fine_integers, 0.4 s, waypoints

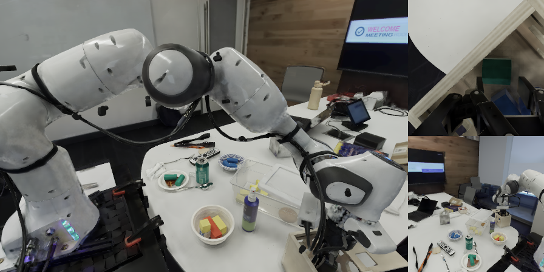R 550 -393 82, -25 6 -97, 87 44 -20, 46. Camera 136 -516 652, 45 77 -46, 86 -51 -2
54979,-39349,8205,-15341,-24506,1293,4615

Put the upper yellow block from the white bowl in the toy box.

53467,-37558,20242,-15348,-24511,1318,4572
